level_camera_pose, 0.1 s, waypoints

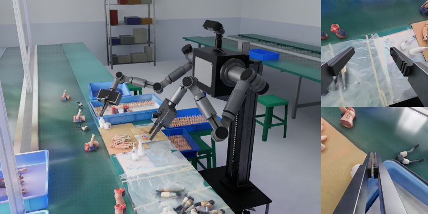R -394 767 1951, -35 73 -59, -88 -5 46, 3. L -43 640 1369, -54 84 -4, -9 -1 100, 62. Camera 869, 0 34 94, 100 0 0
R401692738465573441412495546003 L489660592446584496491499600062

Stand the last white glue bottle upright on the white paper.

R400688734465573441412496548000 L489660592446584496492499600061
